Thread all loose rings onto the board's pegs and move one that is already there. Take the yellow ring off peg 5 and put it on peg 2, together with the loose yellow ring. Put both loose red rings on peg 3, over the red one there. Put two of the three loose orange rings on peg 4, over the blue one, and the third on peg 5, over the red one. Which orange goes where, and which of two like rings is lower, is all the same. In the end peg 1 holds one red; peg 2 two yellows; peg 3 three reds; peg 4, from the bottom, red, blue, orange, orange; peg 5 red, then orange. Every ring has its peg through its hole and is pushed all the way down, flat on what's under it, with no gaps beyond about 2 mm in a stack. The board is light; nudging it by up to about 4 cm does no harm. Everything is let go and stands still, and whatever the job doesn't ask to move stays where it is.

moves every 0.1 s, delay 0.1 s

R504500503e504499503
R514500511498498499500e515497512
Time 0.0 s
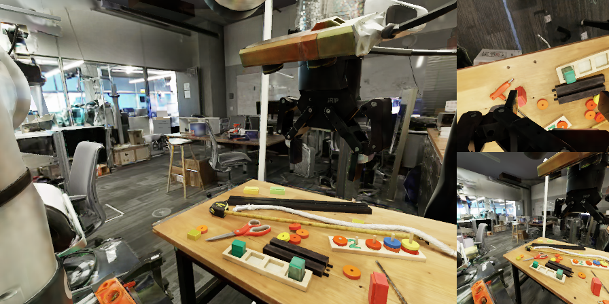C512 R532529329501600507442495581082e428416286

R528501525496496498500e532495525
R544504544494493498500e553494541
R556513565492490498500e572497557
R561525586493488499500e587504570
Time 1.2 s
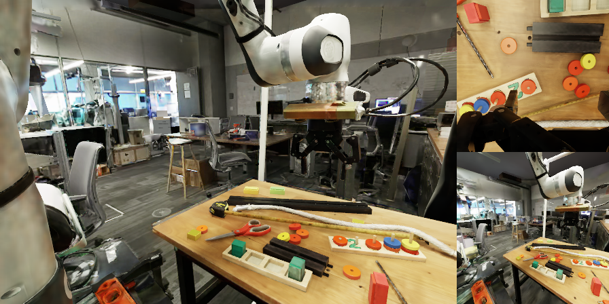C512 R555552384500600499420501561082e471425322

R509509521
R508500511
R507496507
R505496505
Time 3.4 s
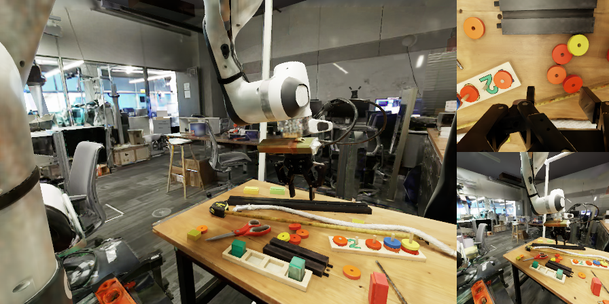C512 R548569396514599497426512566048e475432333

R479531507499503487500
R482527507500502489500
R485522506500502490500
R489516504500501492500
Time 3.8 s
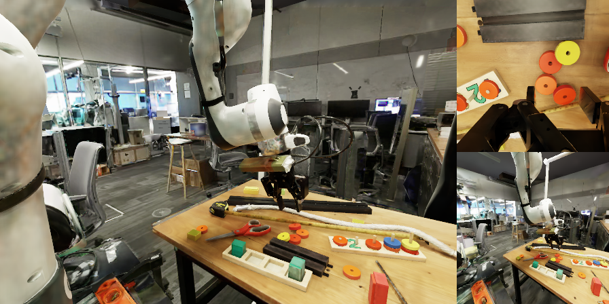C512 R542579399524597494431521569048e472435342

R492512502500500493500
R494510501501500494500
R495508501501499495500
R494508500501499495500
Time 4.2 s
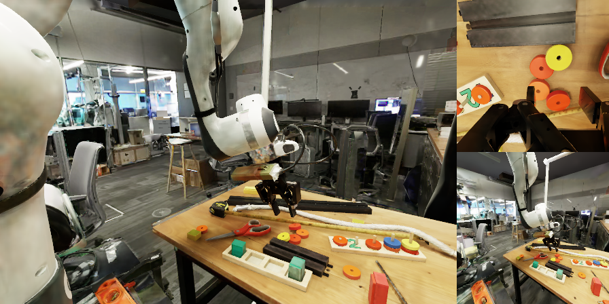C512 R539583401530595493434526571048e469438347

R494507500501499496500
R493507500501499496500
R493507501500499496500
R495504500500499496500
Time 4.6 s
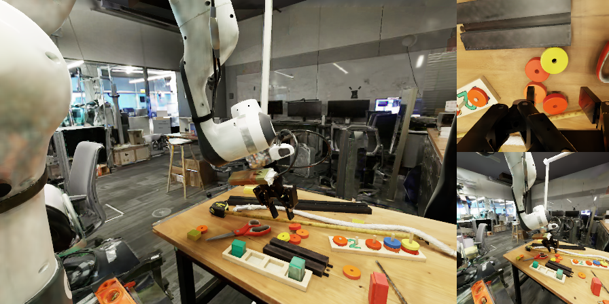C512 R538586402532595493435527571048e467439350

R496502499501498497500
R498500499501498498500
R499499498501498498500
R500498498501498498500
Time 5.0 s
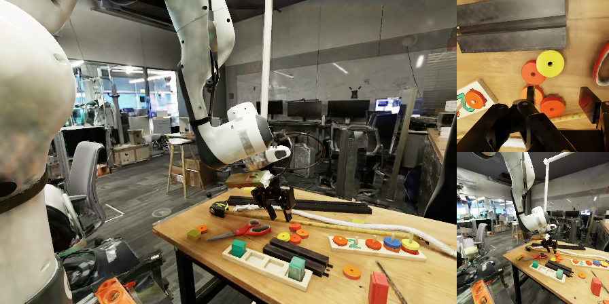C512 R537587402533594492436528572048e466440352

R499498498501497498500
R498499498
R497500498
R497499499
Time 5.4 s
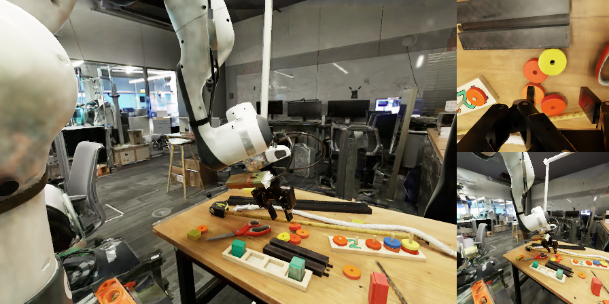C512 R537587402535593493435529570048e465440352

hold
hold
hold
hold
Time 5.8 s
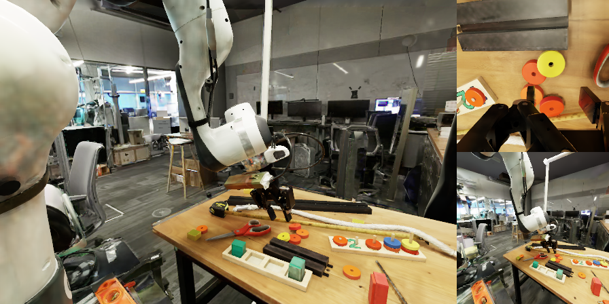C512 R537587402535593494435529570048e465440352

R501504497499497501500
R501510494497493501500
R502517492497492502500
R503521491497492502500
R504522491498493502500
R504519494498495501500
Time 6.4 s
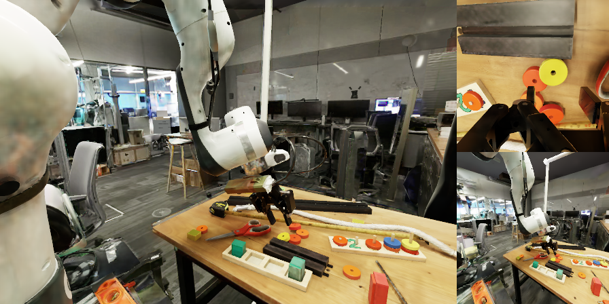C512 R536590399535594493431530565048e466441353

R504516496499496501500
R504513497499497500500
R504512498
R504512498
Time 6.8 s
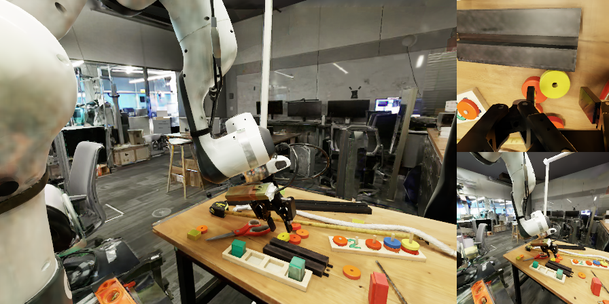C512 R536594398534594493429530564048e467443355

R504513498
R503512499
R503510500
R503507501
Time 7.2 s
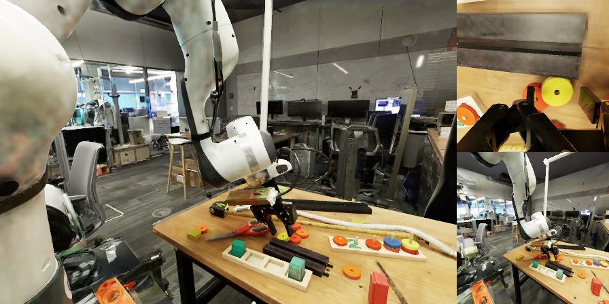C512 R536596396534594493429530564048e467445356

R503505502
R503504503
R503504503
R503504503
R503503502
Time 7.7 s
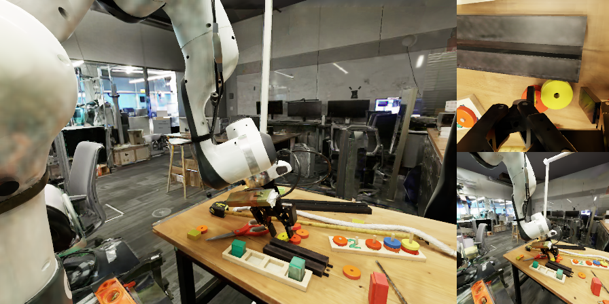C512 R536597396534594493429530563048e467446356

R503502502
R502501501
hold
hold
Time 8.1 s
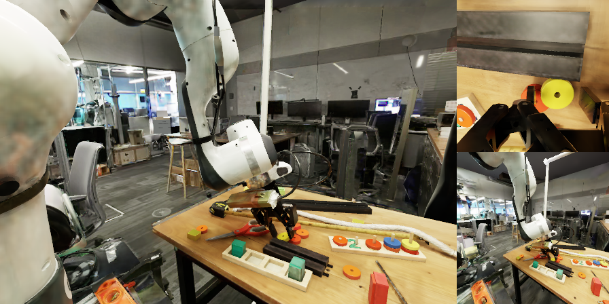C512 R537598397535594493429531563048e468447357

hold
hold
R500499500500500501460
R500499500500500501460
R500499500500500501460
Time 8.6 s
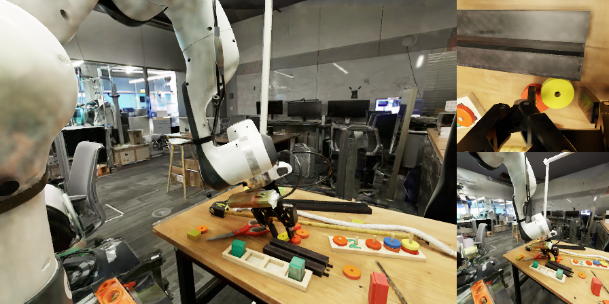C512 R537598397535594493428531563041e468447357

R499499499500500501464
R499500499500500501465
R499500499500501501465
R499500499500501501465
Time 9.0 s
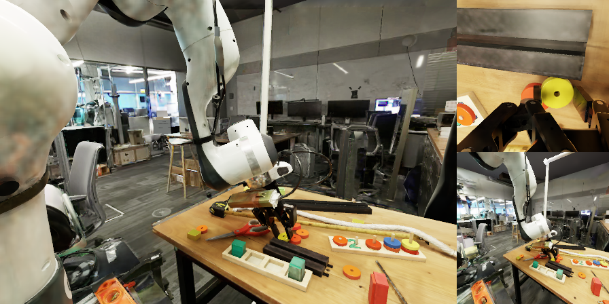C512 R538597397535594493428531562036e468447357

hold
R498500499
R498500499
R498500499
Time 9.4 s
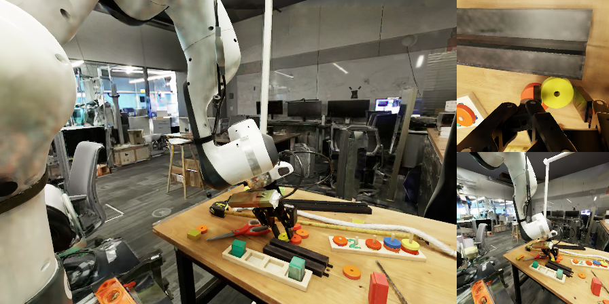C512 R538597397534594494428530563036e468447357

R496494498
R494489497
R493481496
R492474495
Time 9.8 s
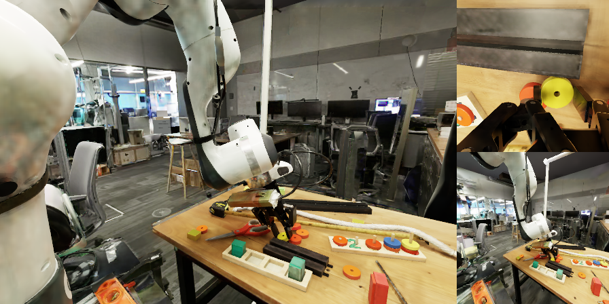C512 R537597397534594494428530563036e468445355

R493462495501505502490
R494454495502510504490
R505453493503515506490
R516455490504516507490
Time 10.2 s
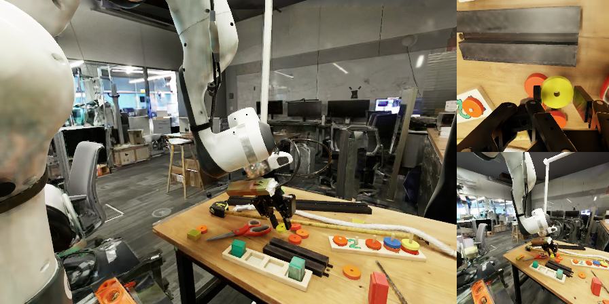C512 R537587398531595493433527569036e468439349

R528467486504517508490
R537479485504517508490
R543490487504517508490
R545497491504517507490
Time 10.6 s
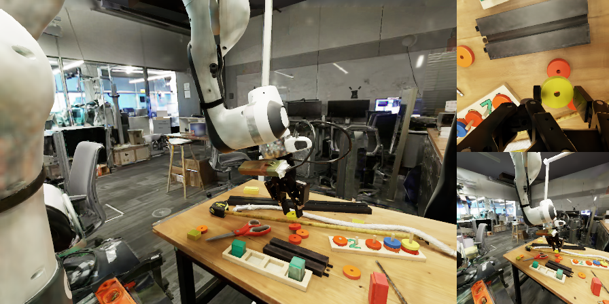C512 R546578393521597494444518581036e473435341

R547501493503517507490
R548505495503517507490
R549507497503518508490
R550509497503518508490
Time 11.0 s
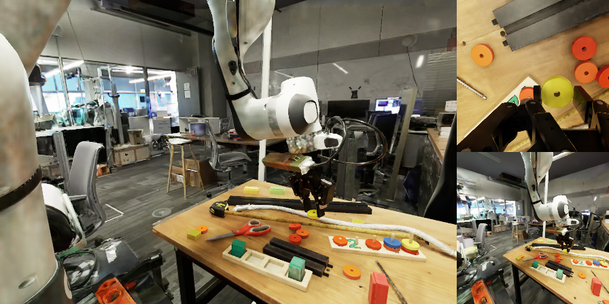C512 R557576390514599495457511590036e479437337

R551509497503518508490
R551509498503517507490
R539509500502512505490
R534512501502510504490
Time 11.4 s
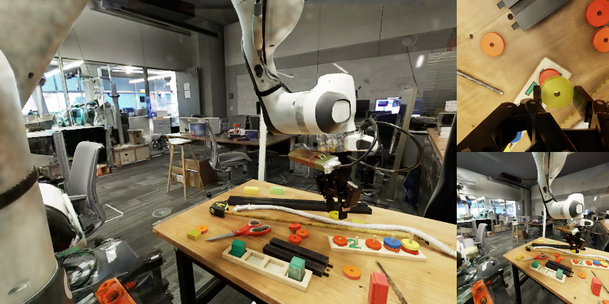C512 R570576387505600498473504596036e487442336

R529514502501509504490
R527514501501509504490
R525513501501508504490
R521515501500506502490
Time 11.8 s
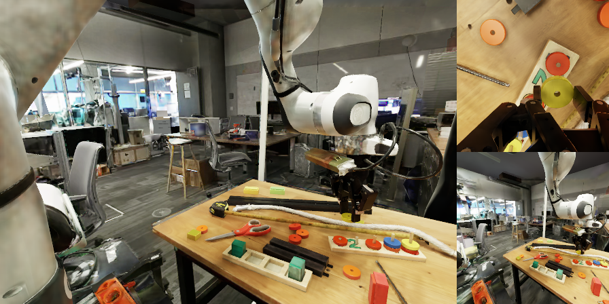C512 R578578386501600500481500598036e492446335

R516516501499503501490
R512517502
R509517502
R509516501
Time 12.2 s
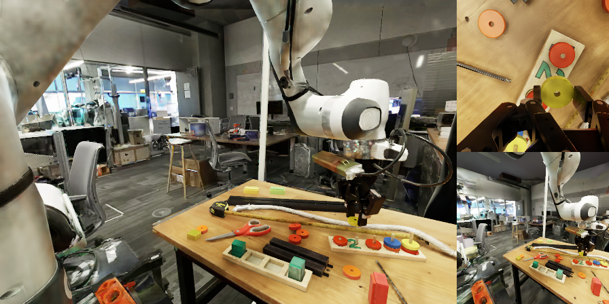C512 R581581386500600501484499599036e495450336

R510515500
R510514500
R508511500
R507509501
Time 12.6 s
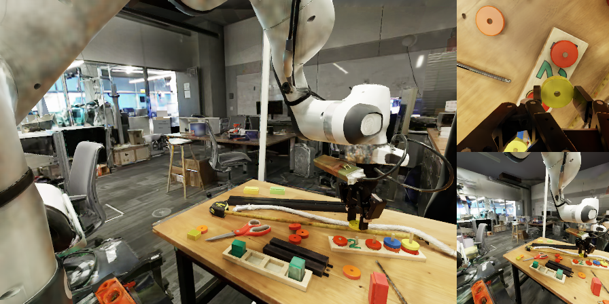C512 R582583385500600501484499599036e496452336

R506507501
R505506501
R505506500
R505506500
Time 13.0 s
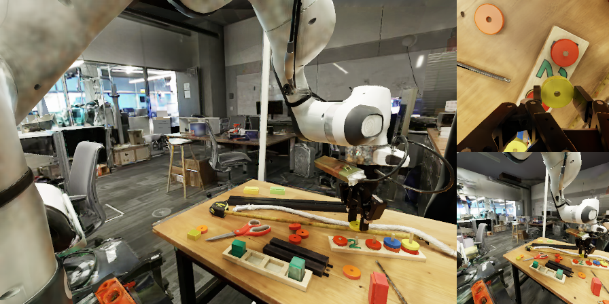C512 R583584386500600501484499599036e497453336

R504506500
R503504499
R503502499
R502500498
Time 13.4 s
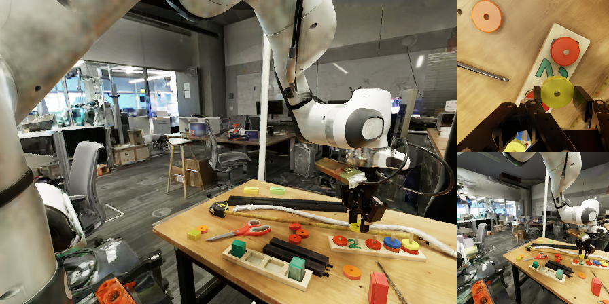C512 R583585386500600500484499599036e497454337

R501499499
hold
hold
hold
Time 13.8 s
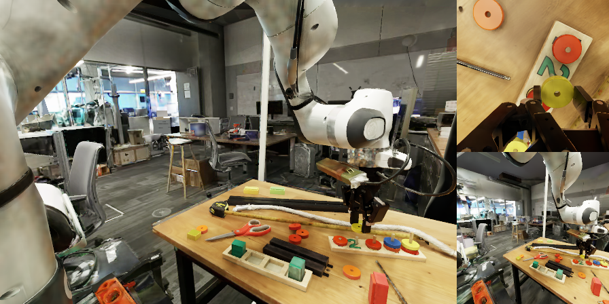C512 R584585386500600500485500599036e498455337

hold
hold
hold
hold
hold
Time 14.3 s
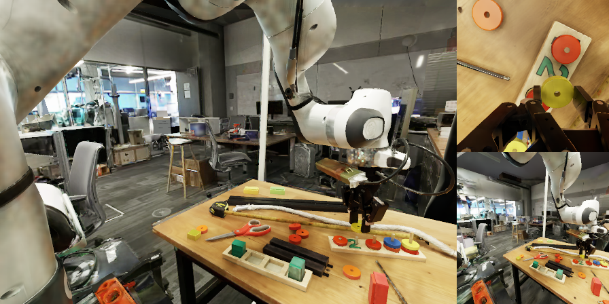C512 R584585386500600500485500599036e497455337

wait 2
R497503498
R496507497
R496510497
R497512498
R499511499
